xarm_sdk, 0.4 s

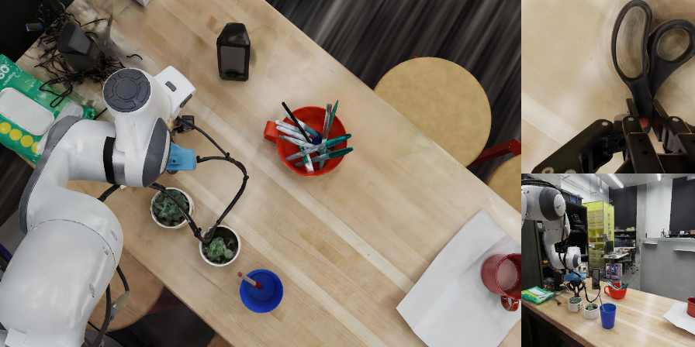R 549 243 21, 2 0 -100, -63 77 -1, 18. Camera 498 -44 1159, 9 7 -99, 63 -78 0
arm.set_servo_cartesian([549.0, 242.8, 20.7, -179.4, 0.6, -140.8])
arm.set_gripper_position(177)

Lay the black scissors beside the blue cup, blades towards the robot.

arm.set_servo_cartesian([546.5, 242.1, 65.2, -180.1, 0.0, -140.7])
arm.set_gripper_position(2)
